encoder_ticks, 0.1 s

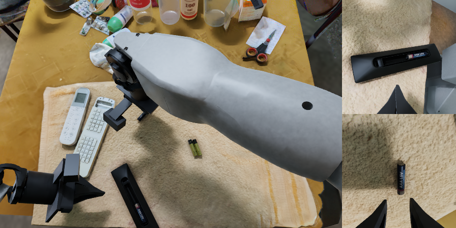R joints -56 -9 83 67 31 -8 78, 567 134 42, 0 0 -100, 61 79 1, 28. L joints -16 48 -11 -107 13 26 67, 350 222 59, -3 -76 -65, -92 -24 32, 0. Camera 338 41 584, 35 6 -93, 5 -100 -5
1416,1949,2988,2816,2406,1963,2940,28,1863,2599,1924,826,2192,2341,2806,0

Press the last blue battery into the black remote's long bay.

1421,1967,2992,2784,2406,1973,2928,29,1863,2599,1924,826,2192,2341,2806,0
